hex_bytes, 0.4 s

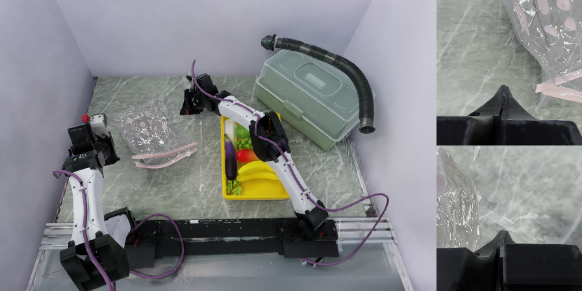R -139 887 690, -71 58 39, 70 53 49, 0. L -344 795 433, -7 72 69, 97 -10 20, 0. Camera 942, 1 86 51, 100 -1 0

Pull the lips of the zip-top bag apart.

8007FC805800800800FFF7F96B197391169C4F4FFF
